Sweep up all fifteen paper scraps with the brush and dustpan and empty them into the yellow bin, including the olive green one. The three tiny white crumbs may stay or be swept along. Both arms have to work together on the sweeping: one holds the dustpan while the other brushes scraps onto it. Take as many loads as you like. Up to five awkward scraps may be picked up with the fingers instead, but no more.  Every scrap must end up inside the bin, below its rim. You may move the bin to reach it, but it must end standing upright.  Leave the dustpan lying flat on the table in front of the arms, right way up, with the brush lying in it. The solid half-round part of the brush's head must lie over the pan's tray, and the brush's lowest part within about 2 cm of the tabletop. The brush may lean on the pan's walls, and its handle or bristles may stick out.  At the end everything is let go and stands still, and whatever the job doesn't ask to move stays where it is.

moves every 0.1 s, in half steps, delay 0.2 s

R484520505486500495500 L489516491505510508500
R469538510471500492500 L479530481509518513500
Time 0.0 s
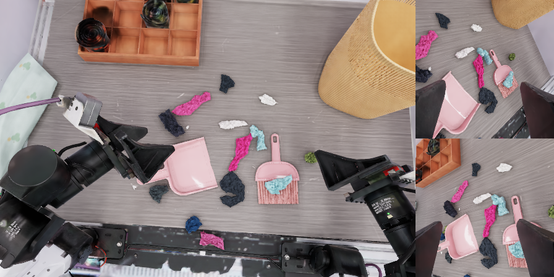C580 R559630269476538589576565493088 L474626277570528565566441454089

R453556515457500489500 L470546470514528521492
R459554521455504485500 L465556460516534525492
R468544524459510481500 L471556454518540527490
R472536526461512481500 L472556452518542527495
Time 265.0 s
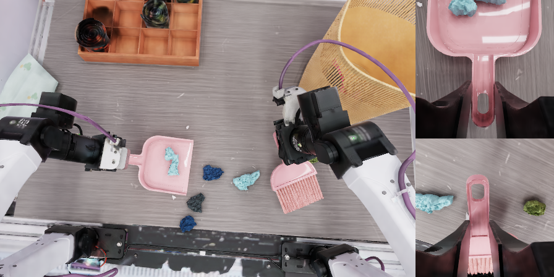C580 R545665276485597520594508532022 L450666269573568491489500401025

R517582507491524485490
R511562507501516490490
R510564503504510494490
R508566503504508494490
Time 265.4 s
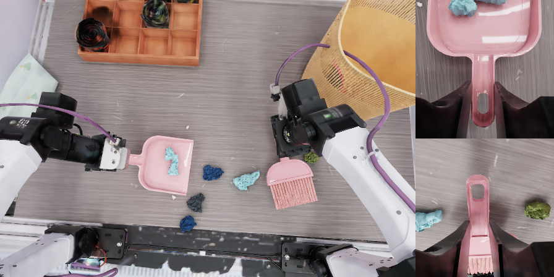C580 R547676277494599512598503521022 L450666269573568491489500401025

R508554505504508494490
R508548503502508494490
R508538505504506496490
R508528501502506496490
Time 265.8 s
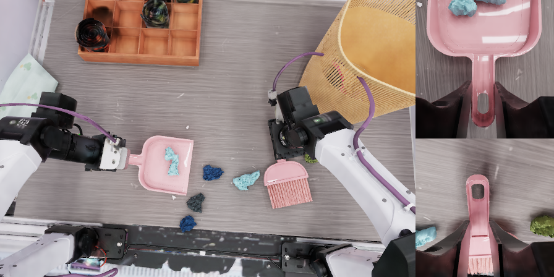C580 R547683277495599512598502520022 L450666269573568491489500401025

R510524495500506494490
R510516495500506494528
R510514495500506494528
R512512493498506494526
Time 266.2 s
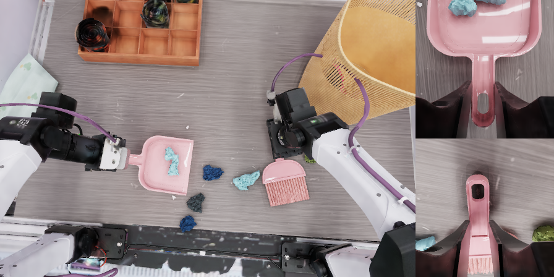C580 R547685278495599514598503520022 L450666269573568491489500401025

R511512491498506494500
R509512491498506494500
R508510493498504496500
R504506498
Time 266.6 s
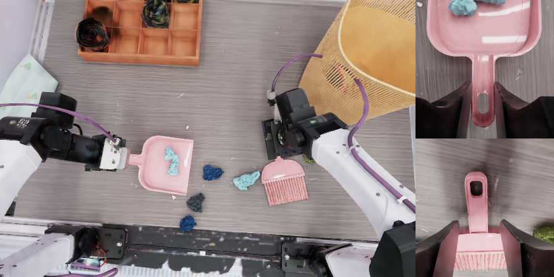C580 R548686278496599513598501519048 L450666269573568491489500401025

R502500502
hold
R500478500496500500500
R500460500490500499500
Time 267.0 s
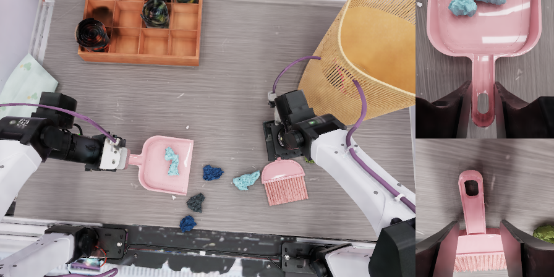C580 R548687277498599513598500518048 L450666269573568491489500401025

R502454500476500496500
R500452504466500494500
R502466498455500493500
R509476479445500492500
R510476469441500492500
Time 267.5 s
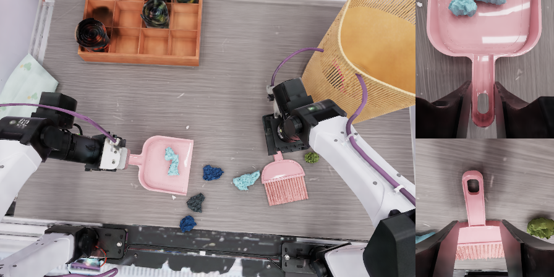C580 R547683280501600503598499518048 L450666269573568491489500401025

R510470469441502494500
R508470471456500497500
R506470471470500500500
R506470473480500503500
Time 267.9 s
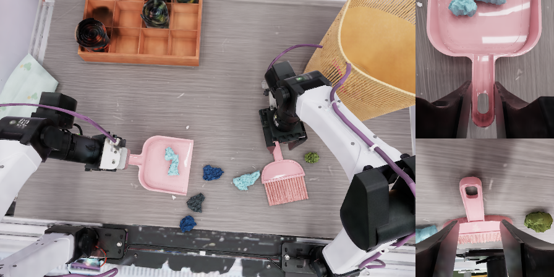C580 R548683280506598480599497517048 L450666269573568491489500401025

R503472482486498505500
R501476490492498505500
R500478496494498506500
R500482496494500504500
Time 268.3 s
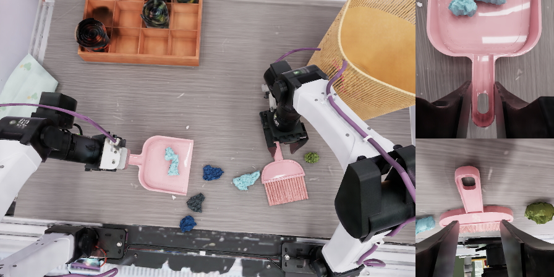C580 R549682277507596474599497517048 L450666269573568491489500401025

R502486498
R500492498
hold
hold
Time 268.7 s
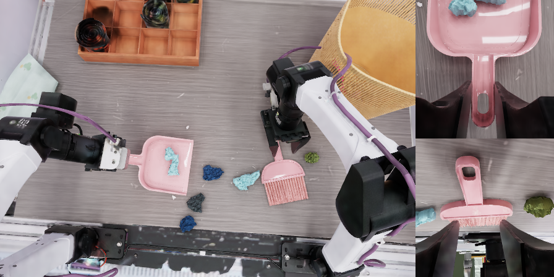C580 R549679277505596472599500517048 L450666269573568491489500401025

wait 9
R496506500502498500500
R494510498
R492512497
R492516495502498500494
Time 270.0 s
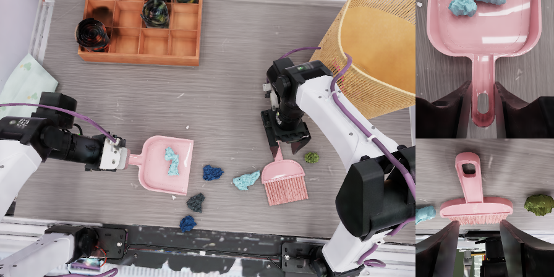C580 R549679277505596471599500517048 L450666269573568491489500401025

R491520491500498500494
R491522489500496500495
R495526484
R497528482
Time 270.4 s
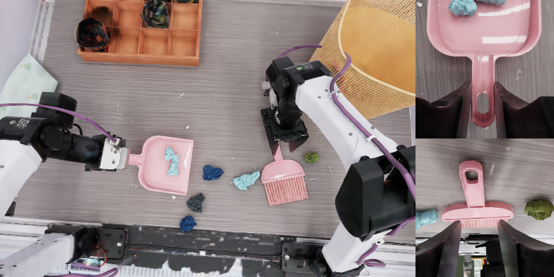C580 R548680278504596474598500517043 L450666269573568491489500401025

R497528482
R499528484
R497528484
R499526484
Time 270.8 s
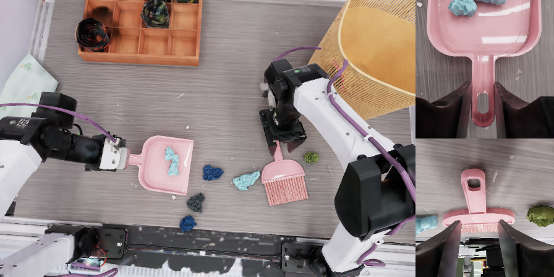C580 R548683278504596474598500518043 L450666269573568491489500401025

R499528482494498498500
R499528482494498498500
R499528482
R499528482
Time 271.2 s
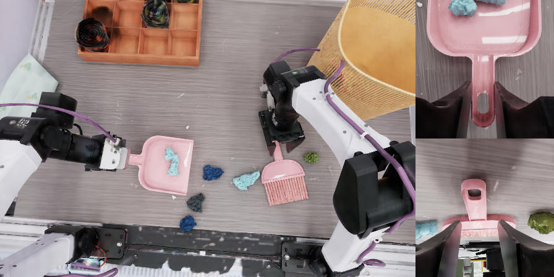C580 R547685278504596474598500518043 L450666269573568491489500401025

R499528482
R499524482
R499526482
R499528482
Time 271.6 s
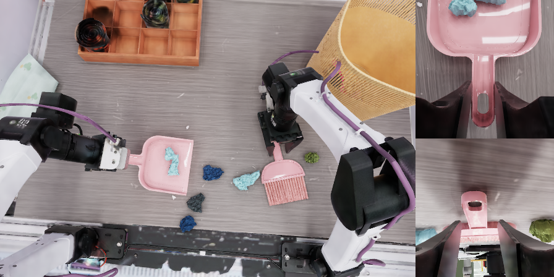C580 R547688278505596474598500518043 L450666269573568491489500401025

R499526482
R500500500500500500500
hold
hold
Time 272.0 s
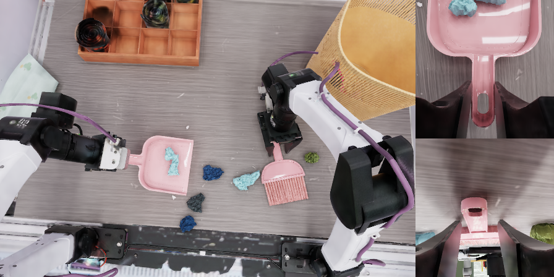C580 R547688278504596474598500518043 L450666269573568491489500401025

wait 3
R500500500500500500460
R500500500500500500460
R500500500500500500470
R500500500500500500480
R500500500500500500480
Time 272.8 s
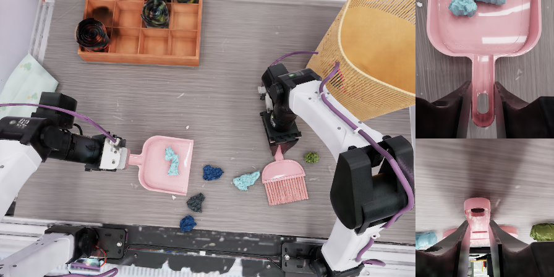C580 R547688278504596474598500518021 L450666269573568491489500401025

R500500500500500500480
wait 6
R500470500
R500440500
R500420498
R499402488506494506490
R500388478513490511490
R500386474515486515490
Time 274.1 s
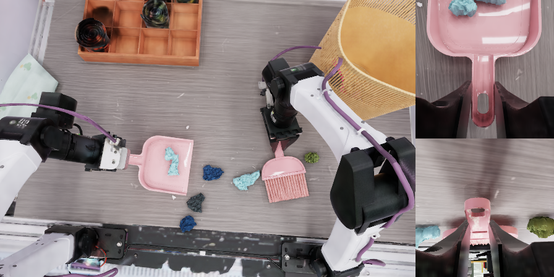C580 R547683281504597475598500518022 L450666269573568491489500401025

R496388472522482521490
R494398468524478524490
R491414465528474528490
R491424461530470530490
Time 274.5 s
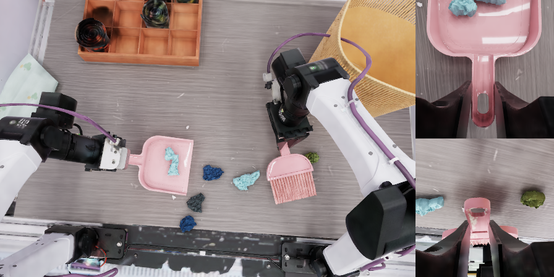C580 R546667280497599488597506524022 L450666269573568491489500401025

R489434465532470532490
R486440475537470533490
R485446481539470535490
R485448483539470535490
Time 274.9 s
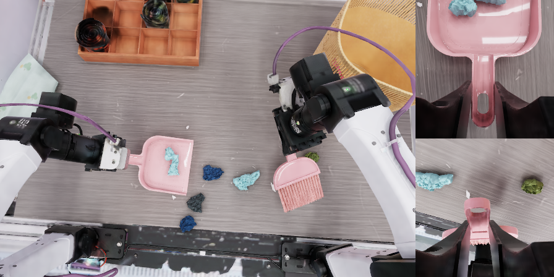C580 R545655275485599502592513538022 L450666269573568491489500401025

R483450487541468537490
R481450489541468537490
R479456489541468537490
R477456490543468537490
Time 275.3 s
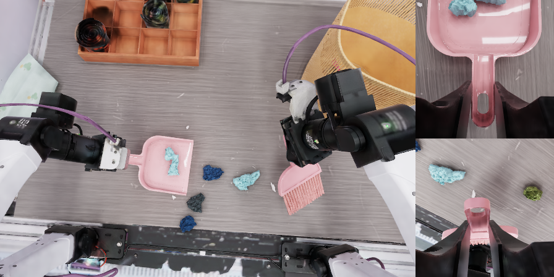C580 R545647271469594516584519552022 L450666269573568491489500401025

R475458492545466537490
R473460492545466539490
R473462494545466539490 L518508523502510502490
R471466494545466539490 L533518544502520504490
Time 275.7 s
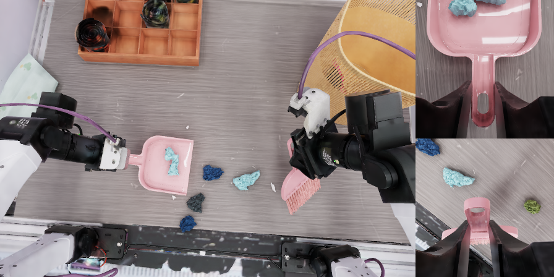C580 R544641269453584527574520565022 L450666269573568491488500401025

R474474498536472531490 L534518548502520504490
R472474498538472531490 L537524564504524506490
R474474500538472531490 L533524568509524507490
R476480500534476528490 L529520562509524507490
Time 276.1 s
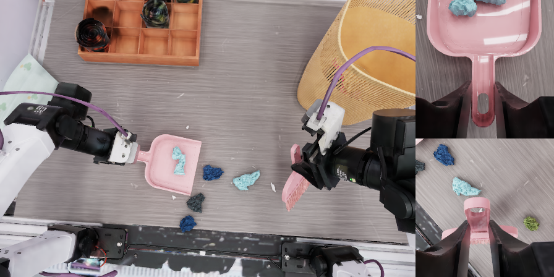C580 R543638267440573533564519575022 L455668273571568483479497402025

R476478496538472529490 L515530541507516508490
R473478492542470533490 L497538520505508508490
R473492484545468535490 L491538511505504508490
R473498482545470535490 L491538509505502508490
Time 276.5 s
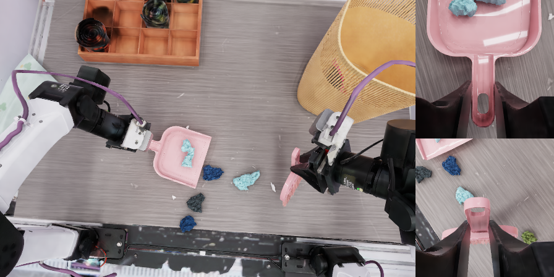C580 R542637265429561536555516582022 L460670280570568478470499405025

R469502484542470531490 L490540505503502508490
R473494492534476524490 L490534503501502508490
R476490496532478520490 L490530503501502508490
R479488493529482518490 L490528503501502508490
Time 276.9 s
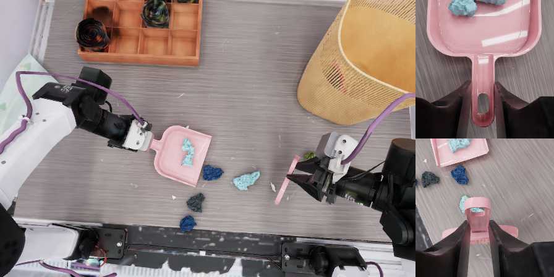C580 R540640262420548536546511588022 L460673281570568479470501405025

R481496489527482518490 L490528501501502508490
R481498485525484518490 L490528501501502508490
R481498485525482518490 L490530499499500508490
R483498485525484518490 L490528499499500508490
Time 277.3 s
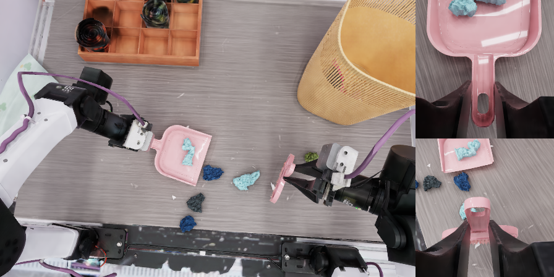C580 R539640261416540536541506591022 L460673281570569479470501405025

R485494491521486517490 L490528499499500508490
R488490495517488513490 L490526499499500508490
R488488497515490509490 L490524499499500508490
R490492497513490509490 L490524499499500508490
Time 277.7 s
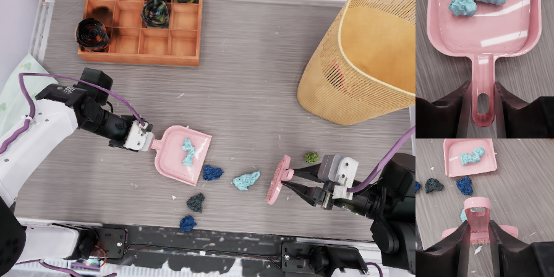C580 R538641259413534535538502592022 L460674281570569479470502405025

R490492497511492507490 L490522499497500508490
R490494497509492507490 L492520499496500506490
R492496497508494505490 L494514498
R496496498506496504490 L496506500
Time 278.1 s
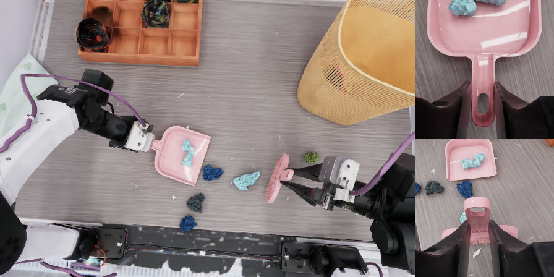C580 R537640259412532534536500593022 L459676281568570478469500405025

hold
hold
hold
hold
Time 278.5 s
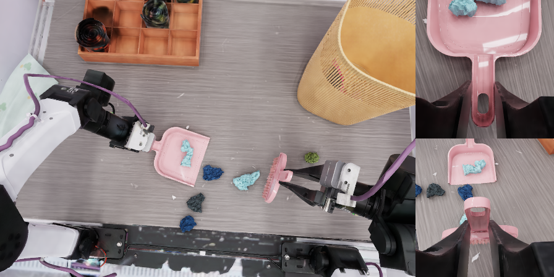C580 R536640259410529533534498594022 L459677281568570478469500405025

hold
L498502500
L498506500
L500506500
L500506500
L500504500
L498504500
L500504500
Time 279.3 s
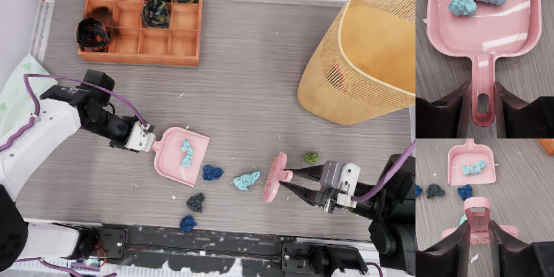C580 R536640259410529533534498594022 L459677281568570478469500405025

L500504500
L500504500
L498504500
hold
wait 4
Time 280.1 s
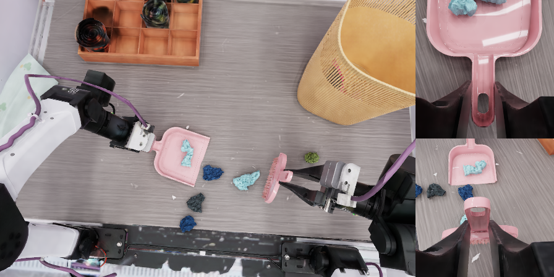C580 R536640259410529533534498594022 L459678281568570478469500405025

R496528506 L500502498
R495554510502500500490 L500504498
R495564510
R495554510
R495528512506500502490
R495518510
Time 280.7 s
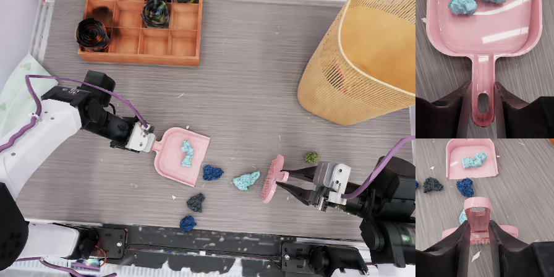C580 R536649259411530534535500594022 L459678281568570478469500405025

R493510511502502502490
R489504513500504502490
R481498515
R475496518502504502490
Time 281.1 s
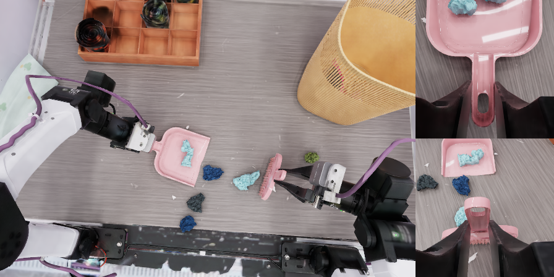C580 R536651260411529535536498593022 L459678281568570478469500405025

R469496518
R467496518
R465496521
R466494523502506502490
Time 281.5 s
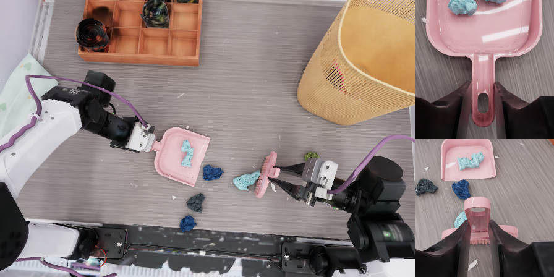C580 R532651261411529534535498594022 L459678281568570478469500405025

R462494525502506504490
R458494525502506504490
R452494526504506504490
R448490528504508504490
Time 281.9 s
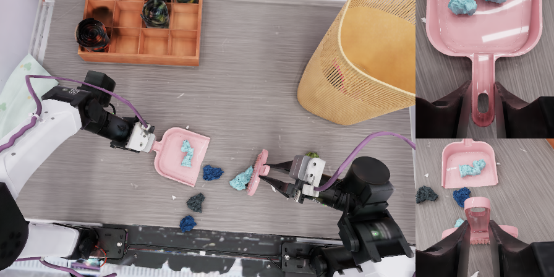C580 R526651263411529534535498594022 L459678281568570478469500405025

R444488530506508506490
R440484532506508506490
R432480537509508507490
R425476538509508507490
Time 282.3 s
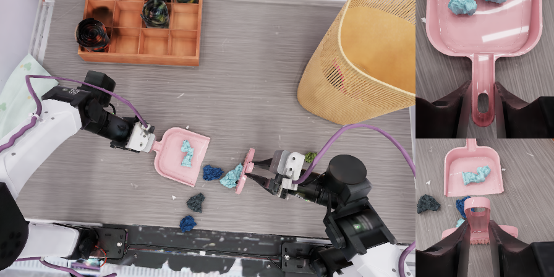C580 R518652264410531532534500594021 L459678281568570478469500405025

R415476538506506506490
R410476537504506506490
R414478534502504506490
R422478530502504506490
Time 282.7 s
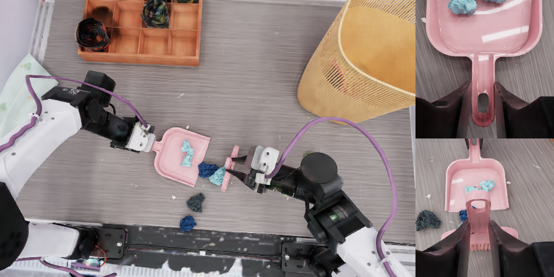C580 R506653267410531530532499595022 L459678281568570478469500405025

R434478525502504506490
R441476520502502506490
R453472517502502506490
R463470517505502508490
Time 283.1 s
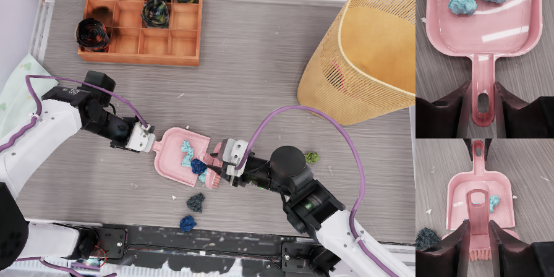C580 R496654269410533529530500595022 L459678281568570478469500405025

R465468517505504508490
R463466519505504510490
R459466519505504508490
R457466519505504510490
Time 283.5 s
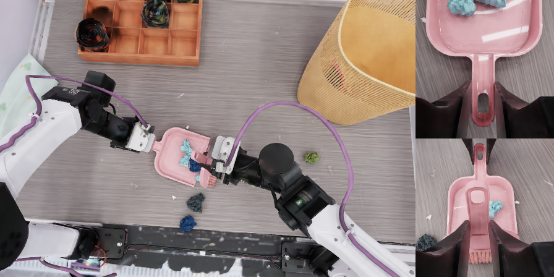C580 R493655269410534528530500595022 L459678281568570478469500405025

R463468515503502508490
R467468512500502506490
R476454506498502502490
R486440501496500500490
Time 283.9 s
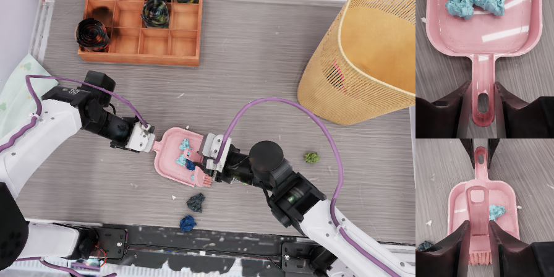C580 R490655270410535528530501595022 L459678281568570478469500405025

R490412503502502506490 L500498500
R494388506509502511490
R495370508515502517490
R493386511513502517490
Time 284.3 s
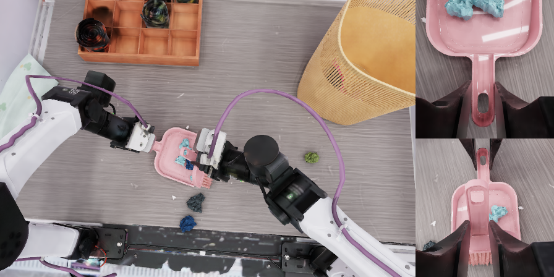C580 R489650270411538526530503595022 L459678281568570478469500405025

R507416483509508511490
R521446452504512506490
R524460450502514504490
R530472438502516504490 L500496502
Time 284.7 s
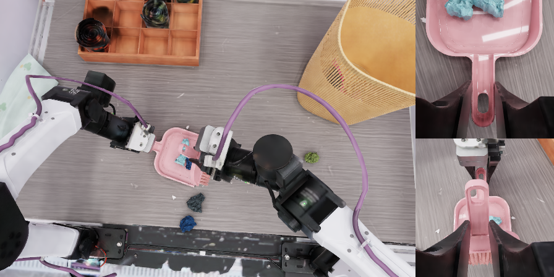C580 R490638269410533529531500595022 L459678281568570478469500405025

R530488444498520500490 L500496502
R532502446494520498490 L500496502
R529498454496520498490 L502496504
R526494468496520500490 L502496504
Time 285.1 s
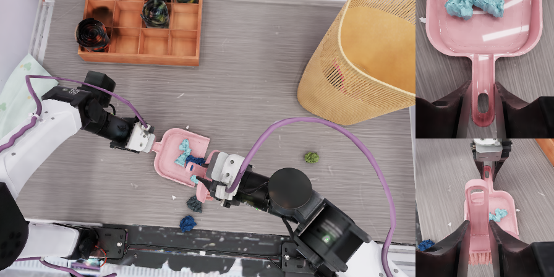C580 R494635258412533533535499594022 L459678280567570478469499405025

R520496476498518500490 L502496504
R517498481498516502490 L500496506
R513498485498514502490 L500496506
R511496487498512504490 L502496506
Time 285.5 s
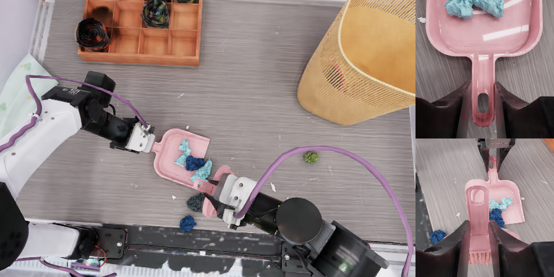C580 R498635252414535537539499592022 L459678280567571477469499405025

R507492489498512504490 L502498506
R507492489500512504490 L502498506
R507492487500510504490 L502498506
R506492494500510506490 L502498504
